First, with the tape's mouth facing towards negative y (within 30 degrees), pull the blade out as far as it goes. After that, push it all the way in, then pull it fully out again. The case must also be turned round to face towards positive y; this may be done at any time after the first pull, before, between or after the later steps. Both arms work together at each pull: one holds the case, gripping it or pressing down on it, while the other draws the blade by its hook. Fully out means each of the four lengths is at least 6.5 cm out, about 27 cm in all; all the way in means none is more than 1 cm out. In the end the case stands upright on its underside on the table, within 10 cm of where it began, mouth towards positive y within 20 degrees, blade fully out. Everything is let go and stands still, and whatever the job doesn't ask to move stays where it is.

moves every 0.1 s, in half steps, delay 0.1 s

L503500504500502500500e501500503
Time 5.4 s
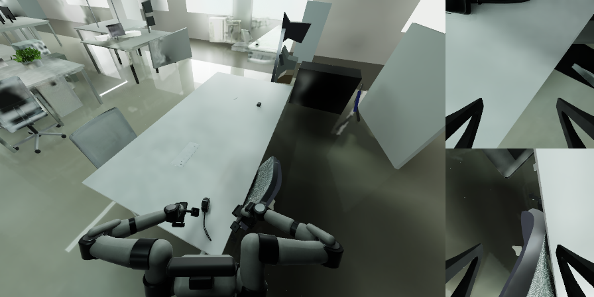C546 R534758350500600499425500566089e594672291 L444757354498600504500504400089e391671298

R504500500 L512502515505508498500e504500509
R504500500 L525502531510518498500e508502515
L538500549514528498500e514502525
L551498559518536496500e519500532
L559498564521542497500e524496537
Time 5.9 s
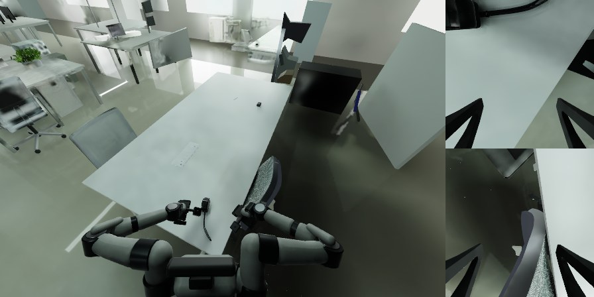C546 R534758350500600499425500566089e594672291 L449758360500599510486510402089e392671301

L567496563522548500500e528494541
L576494561522554500500e535490545
L578494558523558503500e540484545
L577498548521562506500e544482545
L577498539518566509500e549478545
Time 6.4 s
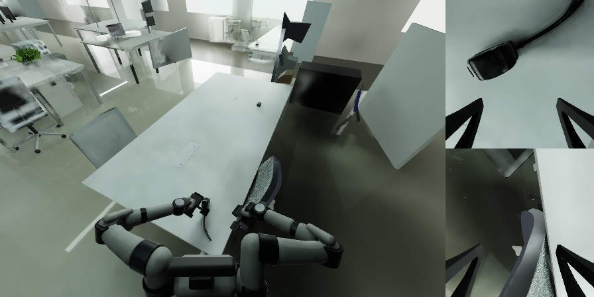C546 R534758350500600499425500566089e594672291 L464758374507596526444526421089e400668310

L568500530516566513500e552474542
L556502522514566516500e554470539
L545506514509564518500e557468533
L530506511507558522500e557468529
L516504508504554522500e555468524
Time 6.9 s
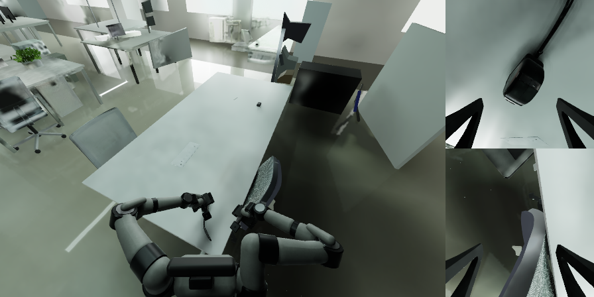C546 R534758350500600499425500566089e594672291 L476760379511595530410522462089e411663319

L506502505502548523500e551470519
L498500508503540521500e545474514
L496498507500532518500e537480510
L496498503499522515500e529484508
L498498504500514509500e520490506
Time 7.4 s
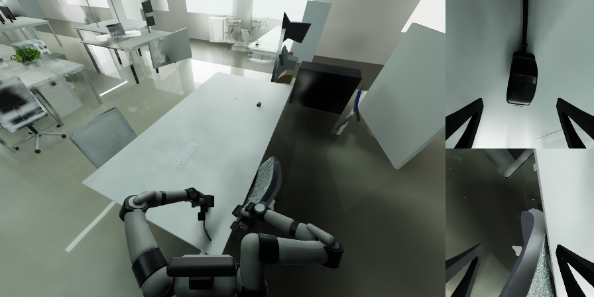C546 R534758350500600499425500566089e594672291 L475762380503596528400502501089e422656323

L503500499499508502500e510496503
hold
hold
hold
hold
hold
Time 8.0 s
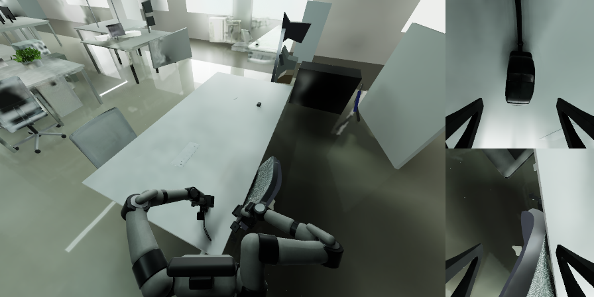C546 R534758350500600499425500566089e594672291 L475761380502596528400500505089e424655323

hold
hold
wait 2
L500516504500508500500
L498534508500518500500
L499552511500514500474
